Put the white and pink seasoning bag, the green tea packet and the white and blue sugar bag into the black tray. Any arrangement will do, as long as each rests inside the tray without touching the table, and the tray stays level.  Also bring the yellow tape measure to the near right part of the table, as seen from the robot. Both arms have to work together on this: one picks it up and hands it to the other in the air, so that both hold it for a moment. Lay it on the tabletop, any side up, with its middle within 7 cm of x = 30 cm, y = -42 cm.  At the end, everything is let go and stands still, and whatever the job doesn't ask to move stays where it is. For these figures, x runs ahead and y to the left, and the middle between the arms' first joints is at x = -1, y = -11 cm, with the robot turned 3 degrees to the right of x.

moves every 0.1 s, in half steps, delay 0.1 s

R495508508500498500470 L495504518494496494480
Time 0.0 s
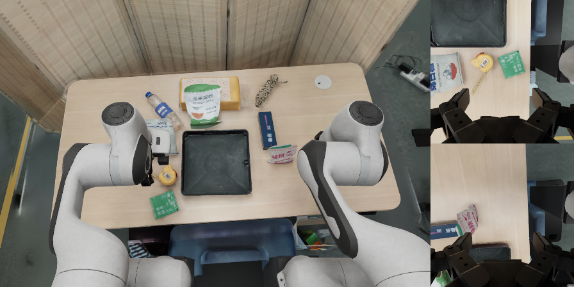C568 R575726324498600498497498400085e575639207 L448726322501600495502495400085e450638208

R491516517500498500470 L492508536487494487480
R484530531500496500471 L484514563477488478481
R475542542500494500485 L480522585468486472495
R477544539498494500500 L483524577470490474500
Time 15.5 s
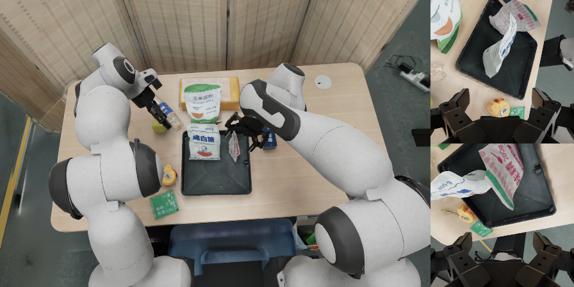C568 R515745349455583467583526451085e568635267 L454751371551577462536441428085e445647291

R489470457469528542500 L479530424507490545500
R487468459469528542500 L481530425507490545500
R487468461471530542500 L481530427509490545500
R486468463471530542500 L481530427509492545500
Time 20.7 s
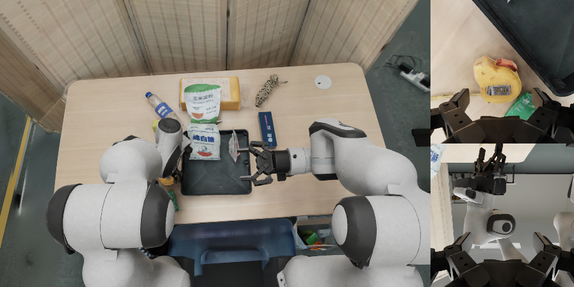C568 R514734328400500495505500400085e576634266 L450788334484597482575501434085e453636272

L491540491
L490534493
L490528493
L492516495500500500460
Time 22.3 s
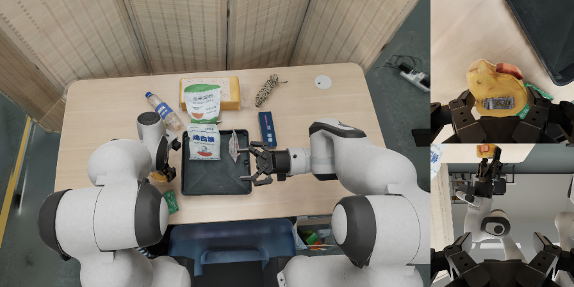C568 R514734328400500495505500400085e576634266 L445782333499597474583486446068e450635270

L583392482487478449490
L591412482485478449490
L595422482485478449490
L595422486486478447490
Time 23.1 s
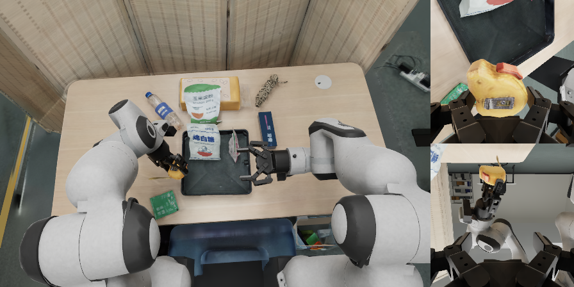C568 R514734328400500494506500400085e576634266 L466762329546582466580445476068e447632259

L597404490492476445490
L597404490492476445490
L597402488492476443490
L597404486494474445490
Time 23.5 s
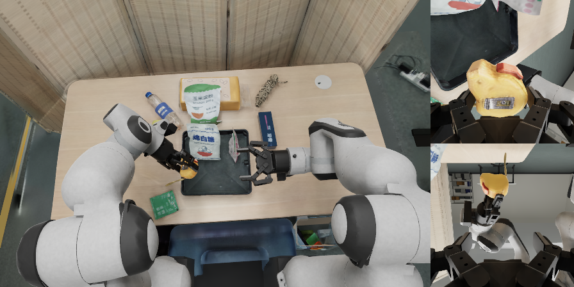C568 R514734328400500494506500400085e576634266 L477753328567567467569428492068e447632258

L595404484494474445490
L591406482494474447490
L585406482495474450490
L571414485499478458490
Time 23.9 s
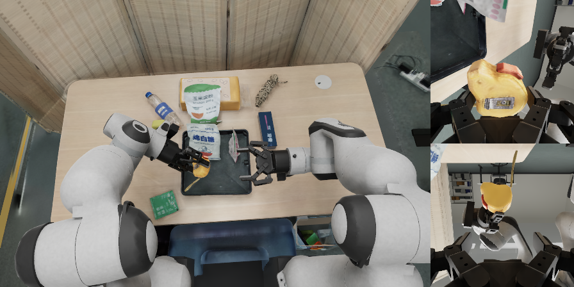C568 R514734328400500494506500400085e576634266 L489745327583549473552415507068e447632257

L561422488500484464490
L549430489504488470490
L543436493504490474490
L534442494505494480490
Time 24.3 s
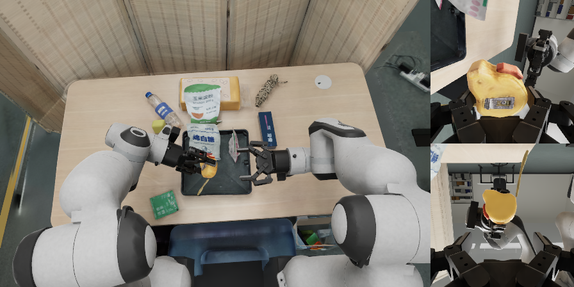C568 R514734328400500494506500400085e576634266 L495741326590538478541410514068e446632255

L528446496507496482490
L526448496507496484490
L526450498507496484490
L524450496507496484490
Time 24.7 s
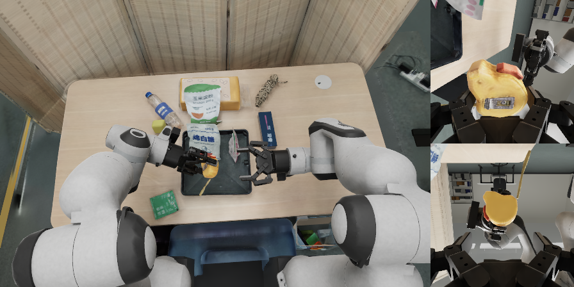C568 R514734328400500494506500400085e576634266 L495740326591536479540410515068e446632255

L524450496507498484490
L520458495509498489490
L512470495509500493490
L506484496506500496490
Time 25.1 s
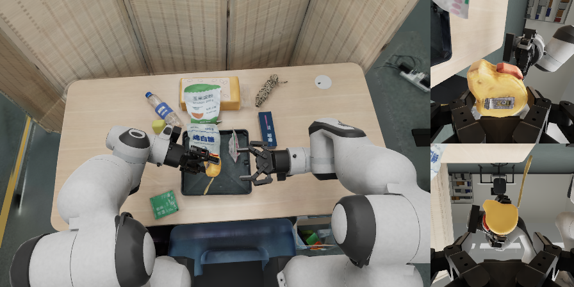C568 R514734328400500494506500400085e576634266 L498735326593532481535407514068e446631252

L502496498
L500504502
L498508504
L500508504
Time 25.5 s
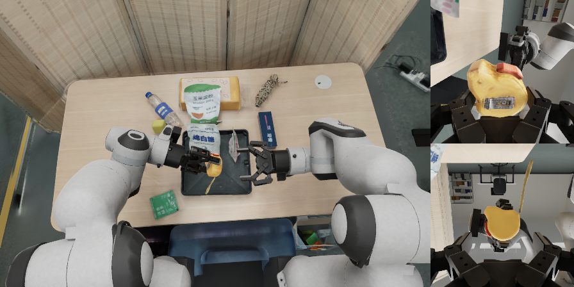C568 R514734328400500494506500400085e576634266 L499733325593531482533407512068e446631249

L500508504
L500508504
L500508504
L500508504
L500508504
L500508504
L500506506
L500504506
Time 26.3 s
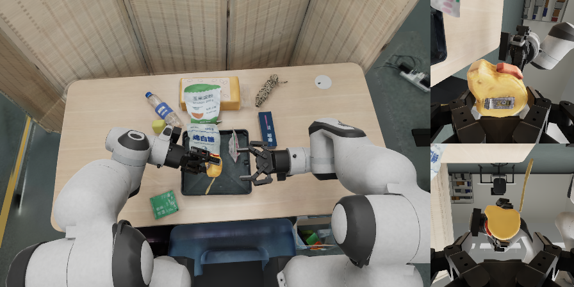C568 R514734328400500494506500400085e576634266 L499733325593531482533407512068e446631250

L500502506
L500500506
L500498506
hold
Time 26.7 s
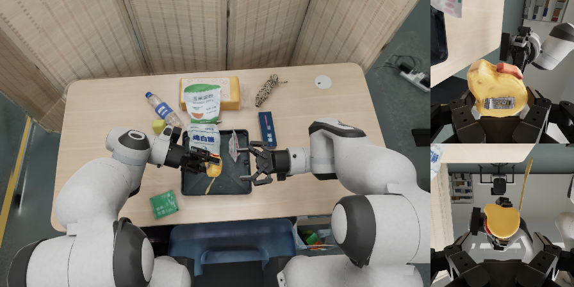C568 R514734328400500494506500400085e576634266 L498734325593531482533407513068e446631251

hold
hold
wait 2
R478498497
R456498497
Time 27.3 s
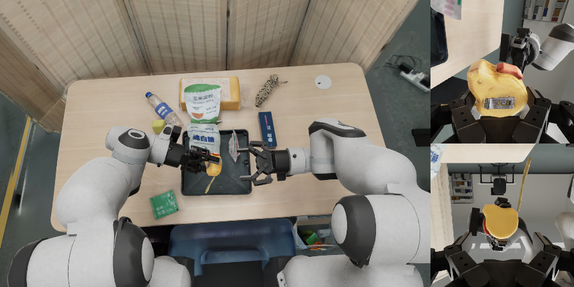C568 R514734328400500494506500400085e576634266 L498734326593531482534407512068e446631251

R438496496
R430496499
R446500502
R456502505
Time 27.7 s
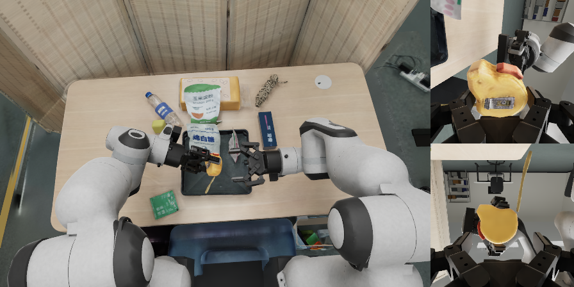C568 R506734327400499491509500400085e574634267 L499734326593531482534407512068e446631251

R465502508500506498500
R473500510500508498500
R473502510500508498500
R475502510500508498500
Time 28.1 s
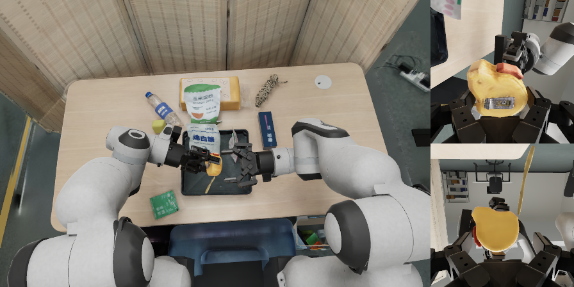C568 R501734326400499491509500400085e573634266 L499734326593531482534407512068e446631251

R475502508500506498500
R479502509500506498500
R479502509500506498500
R475502508500506498500
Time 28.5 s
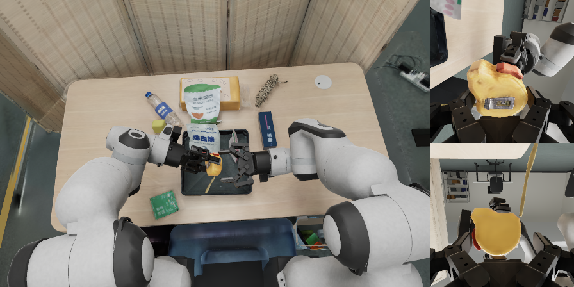C568 R498734326400499491509500400085e572634266 L499734326593531481534407512068e446631251

R477502509500506498500
R483502507
R487502507
R489504507
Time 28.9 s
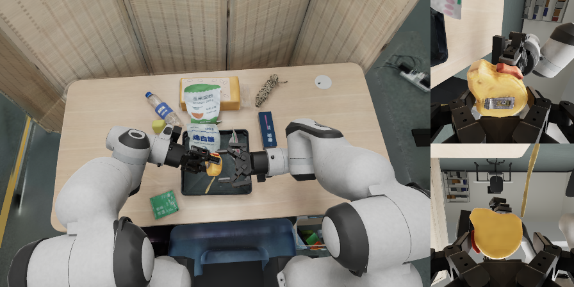C568 R497733326400499492508500400085e572634266 L499734325593531481534407512068e446631251

R489504507500506498460
R489504507500506498460
R492502505500504498460
R492502497500500498460
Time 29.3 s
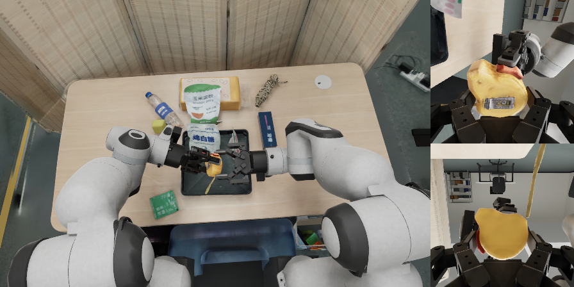C568 R496734327400500494506500400069e572634266 L498734325593531481534407512068e446631251

R492500495500500500460
R492500495500500500460
R492500495500500500460
R492500495
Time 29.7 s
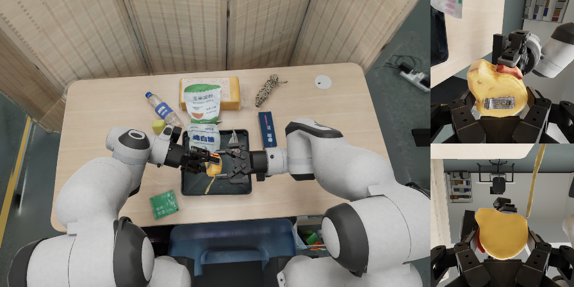C568 R496734327400500494506500400068e571634266 L498734325593531481534407512068e446631251

R494500496
R494500496
R496500496 L504498500
R496500496 L504498500
R496500496 L504498500
R496500496 L504498500
R496500496 L504498500
R496500496 L504498500
R496500496 L504498500
R496500496 L504498500500500500516
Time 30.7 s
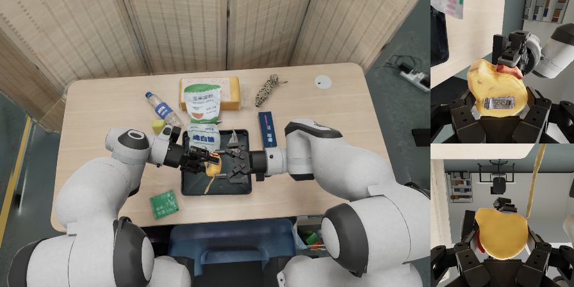C568 R496734328400500494506500400068e571634266 L498734325593531482534407513068e446631251

R496500496 L502496500500500500516
R496500496 L502496500500500500516
R496500496 L502496500500500500513
R534498506499504492490 L486492501
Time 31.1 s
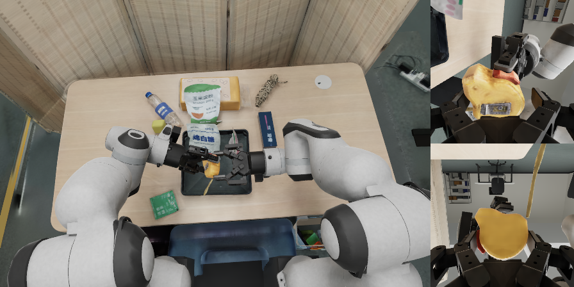C568 R494734326400500492508500400068e571634266 L498734326593531482534407512084e446631251

R569500513497506486490 L472488504
R599506513496508474490 L453482507
R624510510494510464490 L435478510
R624508504495510462490 L429478507
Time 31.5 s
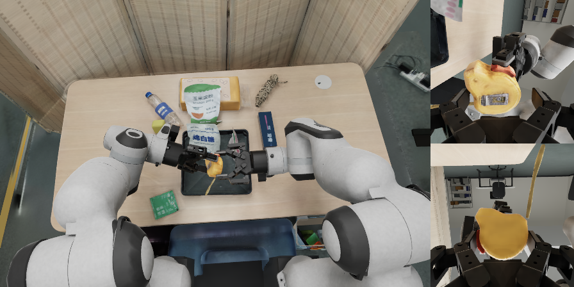C568 R498736328400506494506497400068e572633264 L496733327593531482533406512085e446631251

R622506498495510458490 L416486504500502504465
R617508494495508456490 L406498500499502508465
R593502492496506464490 L422504495499502508466
R595504492495508462490 L425526485501502516480
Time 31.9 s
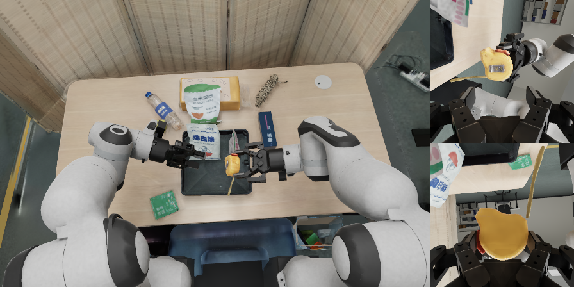C568 R513740330404526498500492400068e574631255 L486729329593532484534407511062e444631250

R601512493495508458490 L428548473505502522495
R587510492496506466490 L444546474503502520500
R595510494494508464490 L448560468506500524500
R603514495493508459490 L451572461510500529500
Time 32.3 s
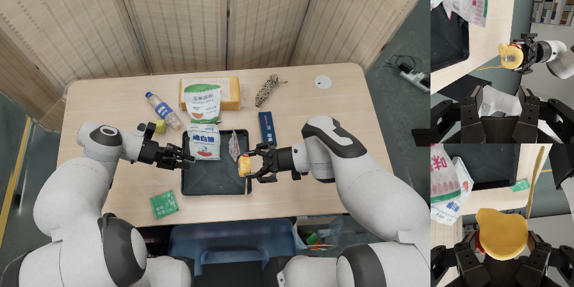C568 R522743330410544499496489401068e574631246 L477733328591539484541409511050e443631250

R589512494494508466490 L461562461510500525500
R594512496495508462490 L459564453514500527500
R601516493495508458490 L455566449516500529500
R585512492496506464490 L461552453514502525500
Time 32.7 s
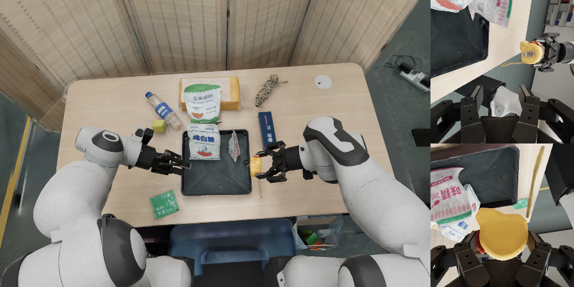C568 R533747330419559500491487401068e574630242 L472742325586549485551415510050e443631249

R591514494495508462490 L459556449516502527500
R601518493493510455490 L455564449516502531500
R587514492494508464490 L463552455514502525500
R591518492495508460490 L461558451516502527500
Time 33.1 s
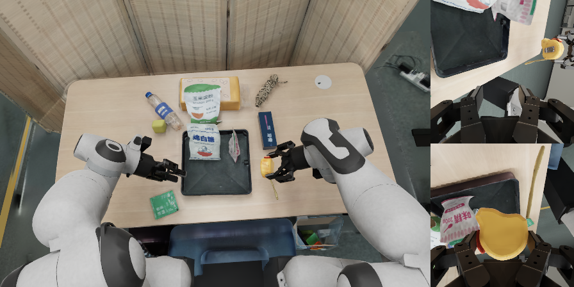C568 R543751331431573500485485402068e573631239 L467751321579560488561421508050e443631245

R597524490493508453490 L455564449518502531500
R583518492495508462490 L463550455514504525500
R583522492495508460490 L463556453514504525500
R587526492495508456490 L459564453516504527500
